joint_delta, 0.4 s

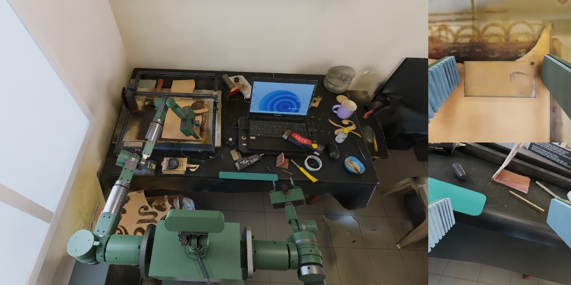R joints 76 -66 -79 -136 17 55 -5, 401 -408 24, 93 -1 -36, 10 -95 29, 86. L joints 4 96 115 17 -49 -93 -107, 694 62 38, 4 -43 -90, -100 -1 -4, 75. Camera -133 -45 1214, 54 0 -84, 3 -100 2

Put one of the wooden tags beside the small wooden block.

L486499493555504463424504
